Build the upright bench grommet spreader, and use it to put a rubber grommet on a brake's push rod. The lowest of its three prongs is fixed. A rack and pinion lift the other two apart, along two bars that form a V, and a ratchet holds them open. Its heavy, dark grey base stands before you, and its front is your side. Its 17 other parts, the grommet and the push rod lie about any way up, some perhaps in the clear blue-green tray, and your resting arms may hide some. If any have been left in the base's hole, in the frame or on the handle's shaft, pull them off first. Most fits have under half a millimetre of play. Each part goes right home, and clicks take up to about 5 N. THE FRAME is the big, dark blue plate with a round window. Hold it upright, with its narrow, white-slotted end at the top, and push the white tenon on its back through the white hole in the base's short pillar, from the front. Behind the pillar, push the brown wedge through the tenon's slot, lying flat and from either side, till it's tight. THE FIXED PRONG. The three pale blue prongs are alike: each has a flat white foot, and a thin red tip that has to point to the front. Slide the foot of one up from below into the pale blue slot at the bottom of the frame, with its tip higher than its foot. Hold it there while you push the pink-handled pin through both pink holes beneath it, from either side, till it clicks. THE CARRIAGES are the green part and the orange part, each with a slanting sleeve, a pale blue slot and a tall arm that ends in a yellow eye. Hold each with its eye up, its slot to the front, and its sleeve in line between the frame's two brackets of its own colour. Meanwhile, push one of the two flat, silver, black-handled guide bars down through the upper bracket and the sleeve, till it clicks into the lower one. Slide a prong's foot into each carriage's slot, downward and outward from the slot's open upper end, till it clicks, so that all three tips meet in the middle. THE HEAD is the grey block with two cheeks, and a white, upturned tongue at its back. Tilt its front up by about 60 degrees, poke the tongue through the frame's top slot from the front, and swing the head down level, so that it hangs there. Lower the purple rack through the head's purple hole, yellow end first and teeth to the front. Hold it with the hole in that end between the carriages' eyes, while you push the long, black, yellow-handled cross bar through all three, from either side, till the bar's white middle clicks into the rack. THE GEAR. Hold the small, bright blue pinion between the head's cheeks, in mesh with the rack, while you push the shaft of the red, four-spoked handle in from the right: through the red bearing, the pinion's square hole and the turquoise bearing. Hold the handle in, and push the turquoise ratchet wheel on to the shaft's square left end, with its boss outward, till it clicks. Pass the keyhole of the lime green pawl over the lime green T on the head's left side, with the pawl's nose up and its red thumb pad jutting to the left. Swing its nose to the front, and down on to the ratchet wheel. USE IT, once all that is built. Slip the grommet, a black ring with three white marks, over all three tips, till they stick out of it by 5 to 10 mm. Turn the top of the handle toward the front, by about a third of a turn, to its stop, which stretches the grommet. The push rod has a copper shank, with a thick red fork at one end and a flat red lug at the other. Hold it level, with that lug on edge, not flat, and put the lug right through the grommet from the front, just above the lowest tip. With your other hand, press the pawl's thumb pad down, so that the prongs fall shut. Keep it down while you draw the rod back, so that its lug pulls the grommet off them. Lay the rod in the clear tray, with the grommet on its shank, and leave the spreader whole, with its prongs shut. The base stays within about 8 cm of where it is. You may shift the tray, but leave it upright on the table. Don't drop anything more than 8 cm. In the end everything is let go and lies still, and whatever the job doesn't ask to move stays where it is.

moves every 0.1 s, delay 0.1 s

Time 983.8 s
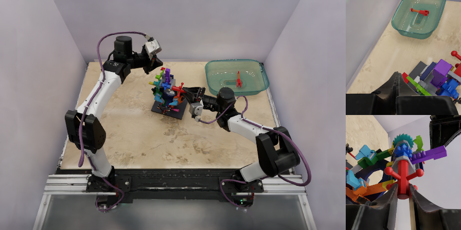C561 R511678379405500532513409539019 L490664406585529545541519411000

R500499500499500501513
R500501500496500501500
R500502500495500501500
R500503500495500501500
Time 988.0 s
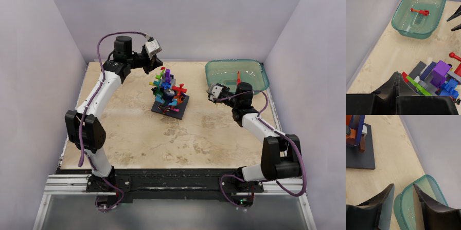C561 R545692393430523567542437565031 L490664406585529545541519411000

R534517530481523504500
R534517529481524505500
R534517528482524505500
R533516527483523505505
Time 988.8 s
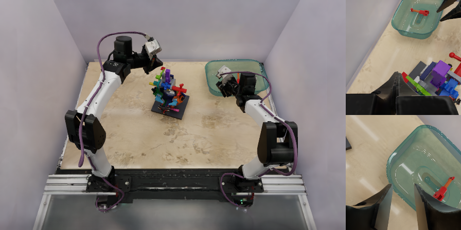C561 R563701406458544579573464559037 L490664406585529545541519411000

R518506518493514503500
R516504518494512503500
R516504517495512503500
R516503518495511503506
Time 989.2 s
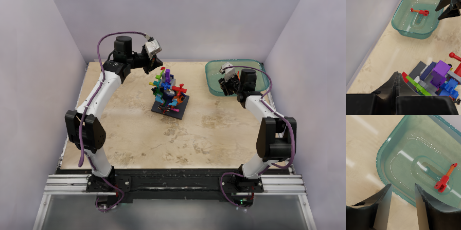C561 R568704409466549580581472552038 L490664406585529545541519411000

R516503518496511502506
R516503518496511502506
R516504518496511502500
R516504518496511502500
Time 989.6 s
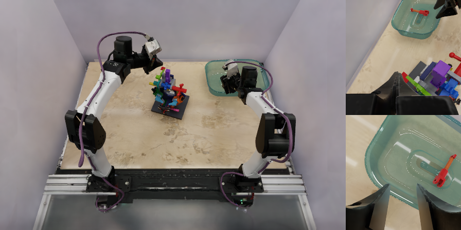C561 R572705412472553580586477545044 L490664406585529545541519411000

R516504518496511502500
R516504518496511502505
R516504517496511502505
R516504517497511503505
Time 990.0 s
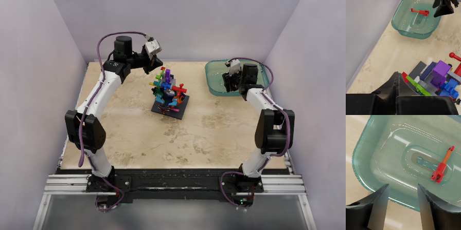C561 R576707415478557579591482538048 L490664406585529545541519411000

R516505517497512503500
R516505517497512502500
R516505518497511502500
R516505517497511502500
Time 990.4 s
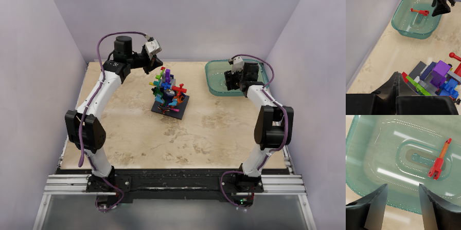C561 R579709417483560578594487530051 L490664406585529545541519411000

R517505517497511502500
R517506516497511502500
R516506516498511502500
R516507516498511502500
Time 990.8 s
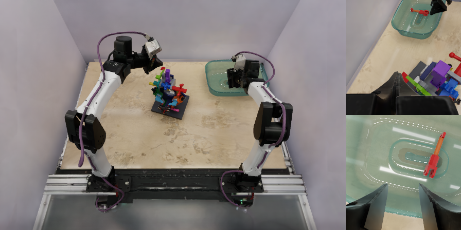C561 R583711420489563577597491522051 L490664406585529545541519411000

R516507516498511502500
R517506517498511501500
R517506517498512501500
R517506516498512501500
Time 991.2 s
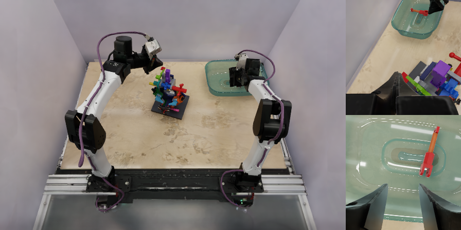C561 R587713423494566575599494513051 L490664406585529545541519411000

R517507516498512501500
R517509515498511501500
R517509515498511501500
R517510514498511501500
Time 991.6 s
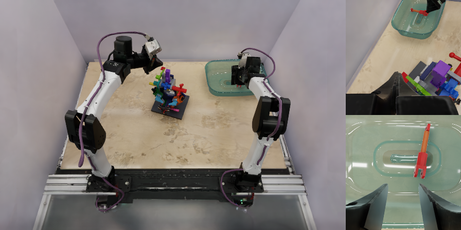C561 R591715425500568573600497504051 L490664406585529545541519411000

R517509514498511501500
R516509514499510501500
R516509514499510501500
R514510513499509500500
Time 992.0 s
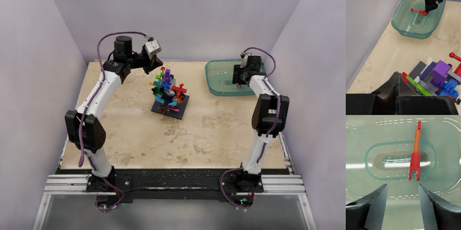C561 R594718427504570571600499495051 L490664406585529545541519411000

R513509513499508500500
R510507511500506499500
R509506511501505499500
R509507511501504498500
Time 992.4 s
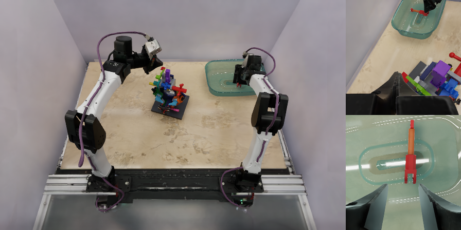C561 R597721429507572569599501489051 L490664406585529545541519411000

R508506512501504498500
R508508513501503498500
R507508513502503498500
R506505512502502498500
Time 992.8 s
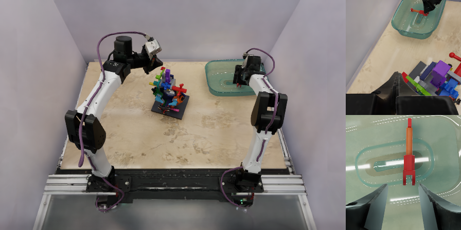C561 R597723429508573568599501487051 L490664406585529545541519411000

R506502512503502498500
R506500512503502497500
R506498512503502497500
R506498512503502497500
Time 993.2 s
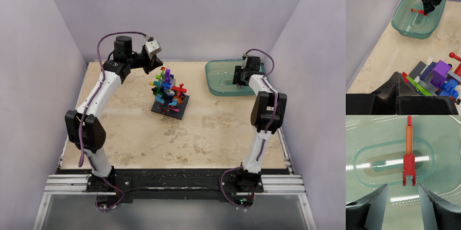C561 R597724429508573568599501487051 L490664406585529545541519411000

R506498512503501498500
R505499510503501498500
R503499507503501498500
R502498505
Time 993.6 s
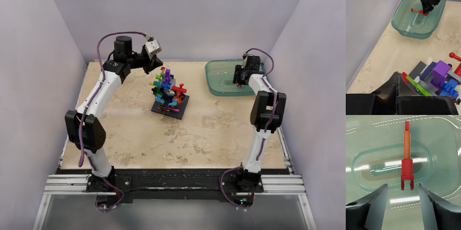C561 R598725431510572568599500486051 L490664406585529545541519411000

R501497504
R500499502
hold
hold
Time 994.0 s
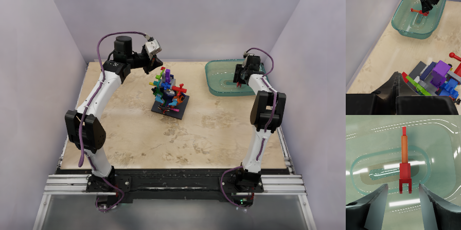C561 R599724432512571570599499485051 L490664406585529545541519411000

R499501499
R498502498
R498501498
R499501498
R499502498
R498502498
R499502499
R501508502499499501500
R503515505
R503517507
R503517508500498501500
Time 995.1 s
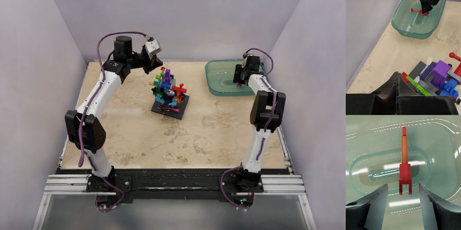C561 R599726433512571569599499485051 L490664406585529545541519411000

R504509509
R505502511503498500500
R505499512503498500494
R504499512503498500494
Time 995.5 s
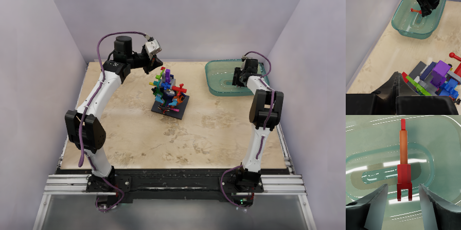C561 R600732433511573568599499485050 L490664406585529545541519411000

R503499512503498500492
R503500511502498501500
R503499511502498501495
R503500511
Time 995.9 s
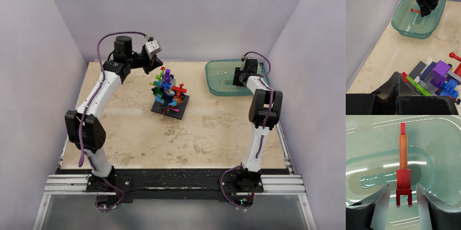C561 R600733435511572568599499485042 L490664406585529545541519411000

R503501509
R503503508
R503504508
R503505507
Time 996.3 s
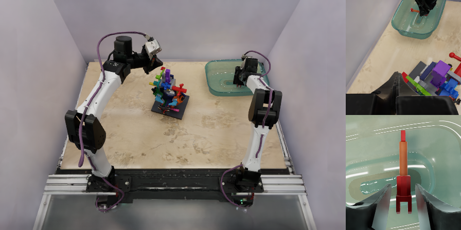C561 R601733437511571569599499486040 L490664406585529545541519411000

R503507507
R503508506
R502508504
R502508501
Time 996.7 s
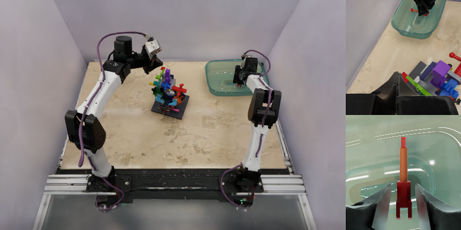C561 R601733439511570570599499486040 L490664406585529545541519411000

R502508499
R502508499
R502508499
R502508499
R501508498
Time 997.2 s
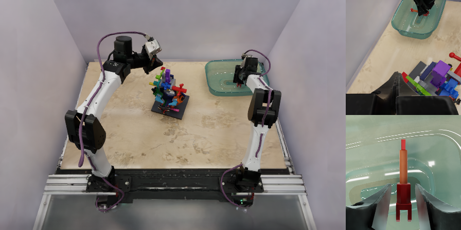C561 R601733440510570571599500486040 L490664406585529545541519411000

R501508497
R500508496
R500508496
R500507496
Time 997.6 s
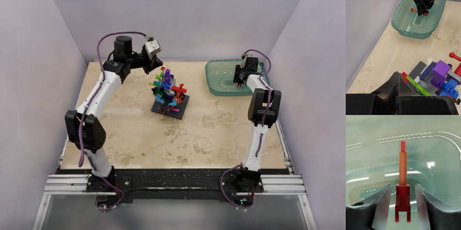C561 R601733441510569571599500487040 L490664406585529545541519411000

R500507496
R500507496
R500505497499500500500
R500502499
R500500500500500500500
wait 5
R500502499
R500505498499500500500
R500506497
R500509497498501500500
R500509497
R500508497
R500508496
R499508496
R499508496
R499508496
R499508496
R499508496
R499508496
R499508496
R499508496
R499508496
R499508496
R499508496498500501460
R499508496498500501460
R498508496497500501474
R498508495497500501481
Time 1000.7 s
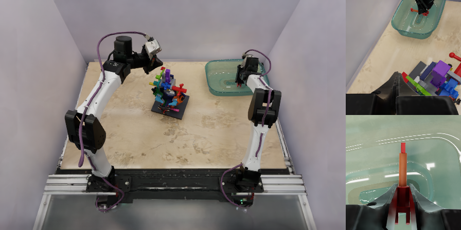C561 R602733441509569572599500487020 L490664406585529545541519411000

R498508495497500501481
R498508495497500501481
R498502495497500500490
R498497495497500500490
R498491495497500501490
R498486495497500501490
R498486494497500501490
R498487495
R499487497
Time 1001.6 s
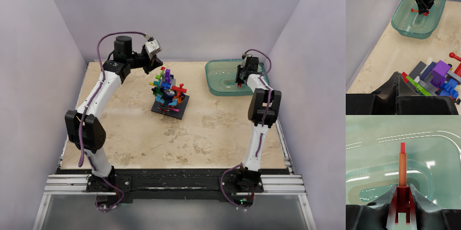C561 R602733440509570571599500487020 L490664406585529545541519411000

R498486497
R498486497
R499486497
R499487498
R499487499
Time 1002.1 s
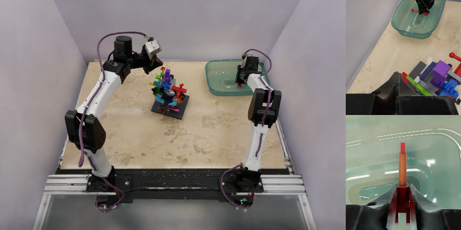C561 R602733440509572569599500487020 L490664406585529545541519411000

R499487501
R499487502
R500487502
R500487503503500499490
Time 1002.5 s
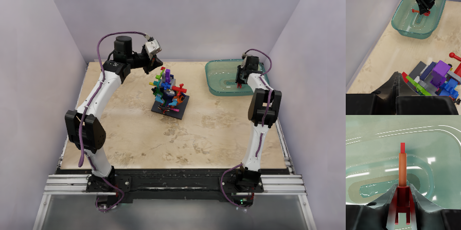C561 R601733439509573568599500487020 L490664406585529545541519411000

R500488505504500499490
R500488506504500499490
R500488506504500499490
R500488506504500499490
R500477507504500499490
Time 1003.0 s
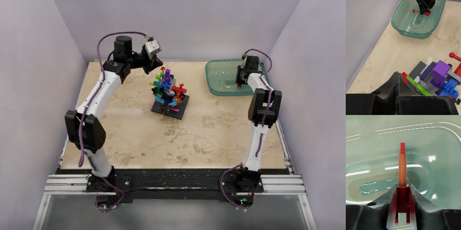C561 R601733438509574567599500487020 L490664406585529545541519411000

R500466508504500499490
R500458508503500499490
R500453509504500499490
R499456505502500500490
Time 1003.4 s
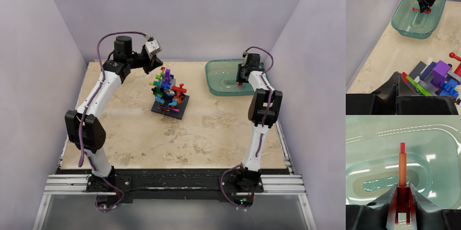C561 R601728438509574566599500487020 L490664406585529545541519411000

R497463500500500500490
R493472496497500500490
R490478492495500501490
R486482489494500501490
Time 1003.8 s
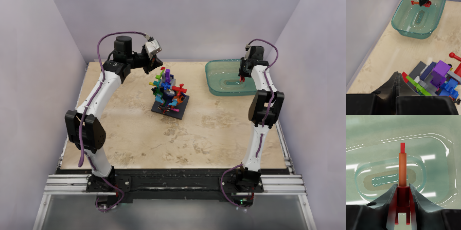C561 R601718438508575565599501487020 L490664406585529545541519411000

R480485487493500501490
R472490483491500501490
R466491481491500501490
R462490479491501500490
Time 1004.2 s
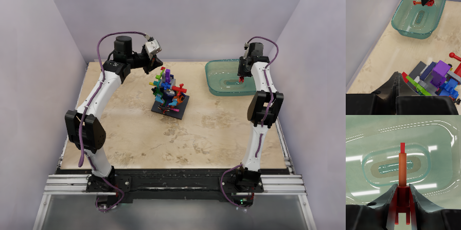C561 R596715433507581558599501486020 L490664406585529545541519411000

R462490478492501500490
R463487478494502499490
R465485479496502499490
R466487478497503498490
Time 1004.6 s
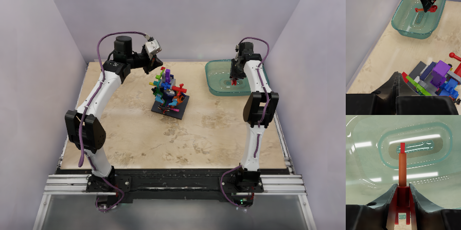C561 R585714426505587550599501487020 L490664406585529545541519411000

R466492476496503498490
R465496474496503498490
R465498474496503498490
R465498472497503497490
